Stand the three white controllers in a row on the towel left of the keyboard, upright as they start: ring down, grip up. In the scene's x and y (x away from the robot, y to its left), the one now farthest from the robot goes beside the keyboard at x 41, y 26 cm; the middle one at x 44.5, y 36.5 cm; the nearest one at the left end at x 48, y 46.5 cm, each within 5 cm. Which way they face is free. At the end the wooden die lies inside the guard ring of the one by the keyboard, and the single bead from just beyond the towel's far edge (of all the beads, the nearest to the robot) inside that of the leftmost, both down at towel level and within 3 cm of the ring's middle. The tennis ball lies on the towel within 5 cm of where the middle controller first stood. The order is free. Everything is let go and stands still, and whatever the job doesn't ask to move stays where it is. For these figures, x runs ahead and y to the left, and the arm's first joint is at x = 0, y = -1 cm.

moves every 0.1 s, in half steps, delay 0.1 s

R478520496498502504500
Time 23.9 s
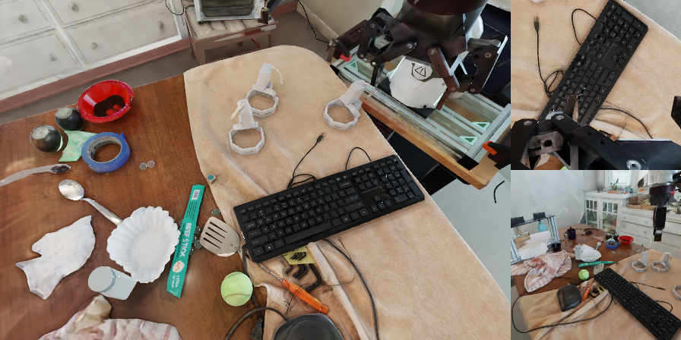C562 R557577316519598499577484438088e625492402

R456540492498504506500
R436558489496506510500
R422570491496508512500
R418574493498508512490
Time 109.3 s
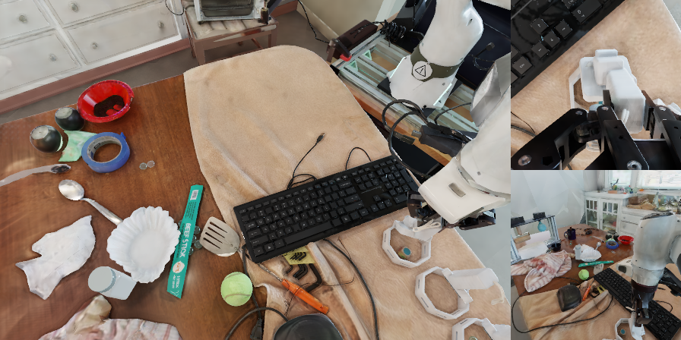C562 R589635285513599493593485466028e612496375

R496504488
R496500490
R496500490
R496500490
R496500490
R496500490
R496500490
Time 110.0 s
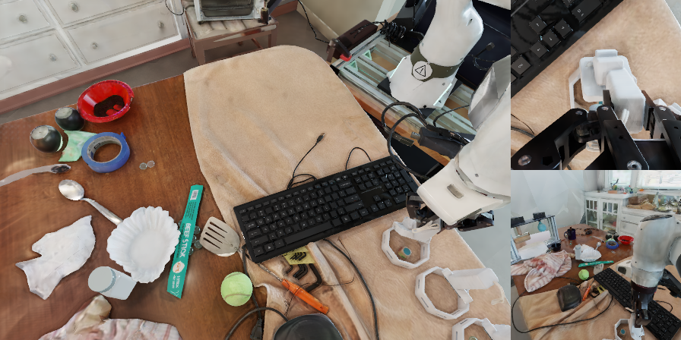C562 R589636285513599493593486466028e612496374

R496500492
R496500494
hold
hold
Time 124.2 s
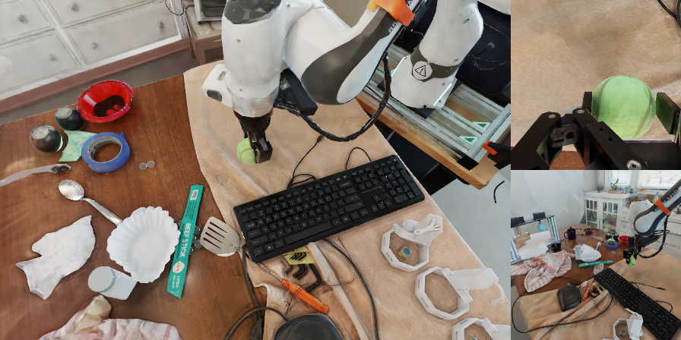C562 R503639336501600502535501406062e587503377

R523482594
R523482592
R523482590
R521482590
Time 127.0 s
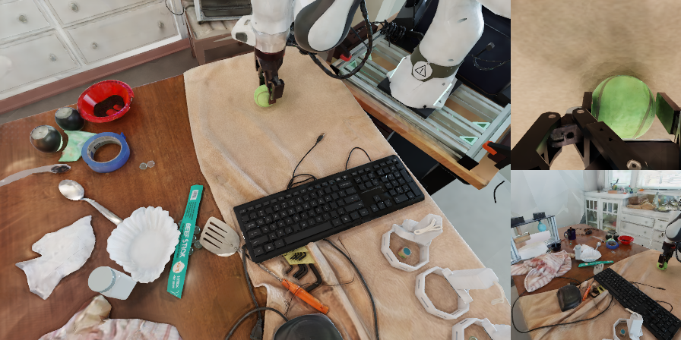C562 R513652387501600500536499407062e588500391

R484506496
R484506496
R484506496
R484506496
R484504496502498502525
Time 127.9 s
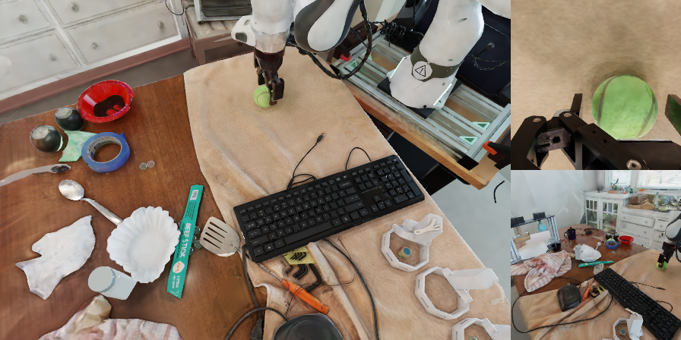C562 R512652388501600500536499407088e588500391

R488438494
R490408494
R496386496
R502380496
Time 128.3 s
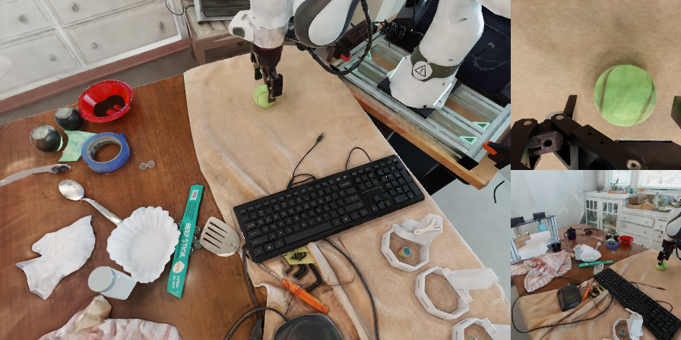C562 R509644387499600500538500407088e594498393

R508384496
R510416496
R512446496
R512472498
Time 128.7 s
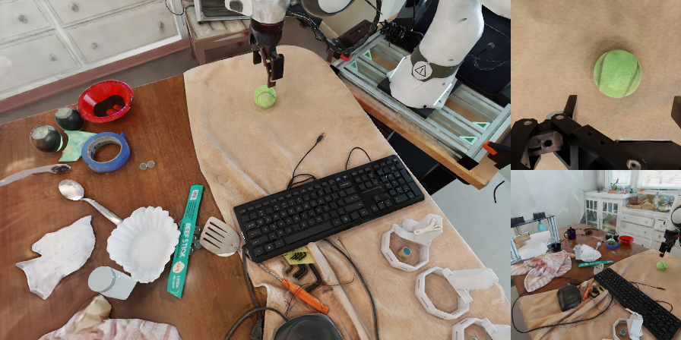C562 R509633387498600498538499407088e601495397

R512486500504502496500
R512490500504502496500
R510490500504502496500
R508490498
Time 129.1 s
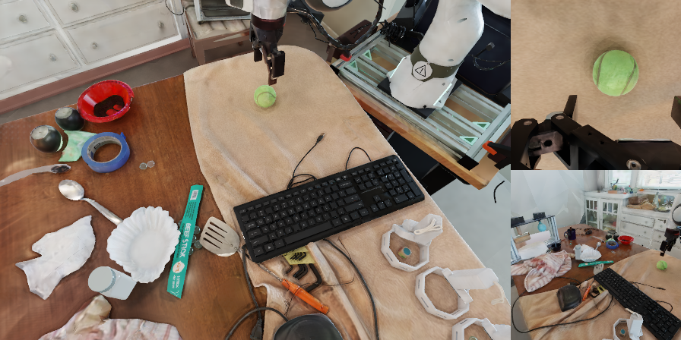C562 R510632387500600499538499407088e603494397

R504488498
R500490500
R500492502
R498496502
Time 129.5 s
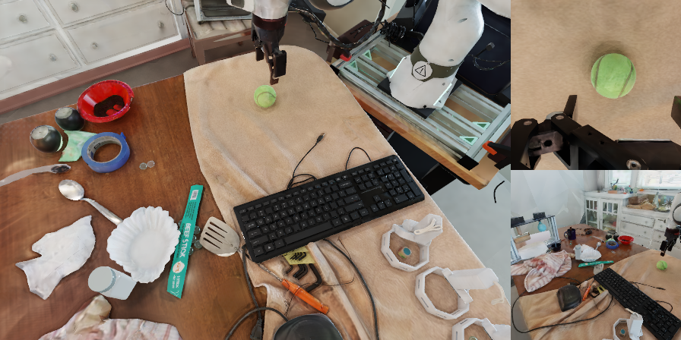C562 R511631387500600500537500407088e604494398

hold
hold
hold
hold
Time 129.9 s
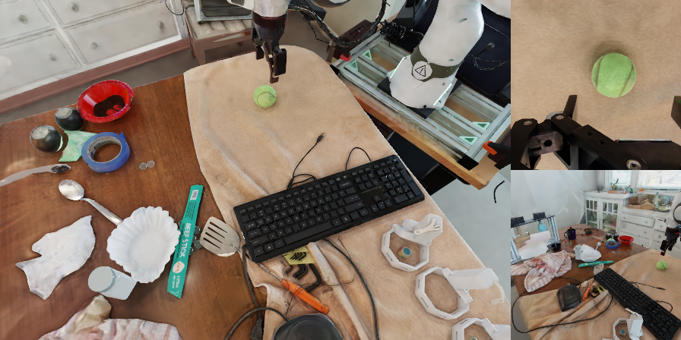C562 R511631387500600500537500407088e604494398

hold
hold
hold
hold
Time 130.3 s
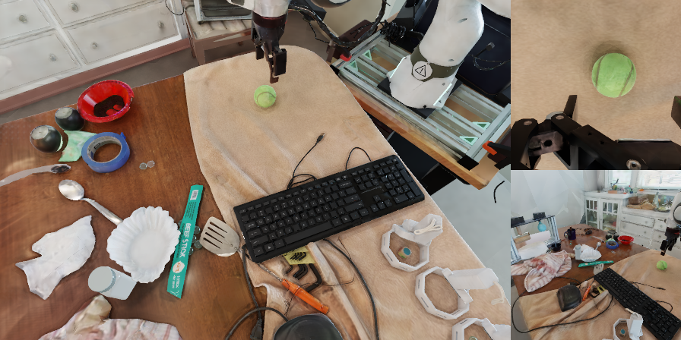C562 R511631387500600500537500407088e604494398

hold
hold
hold
hold
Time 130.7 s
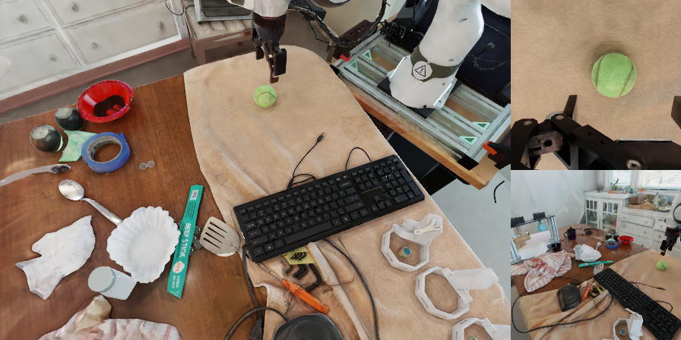C562 R511631387500600500537500407088e604494398

hold
hold
hold
hold
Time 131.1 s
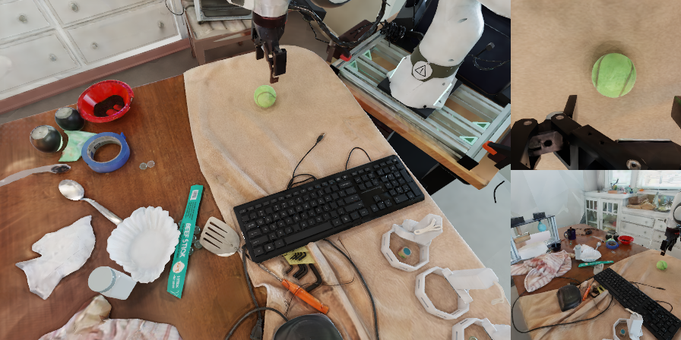C562 R511631387500600500537500407088e604494398

done
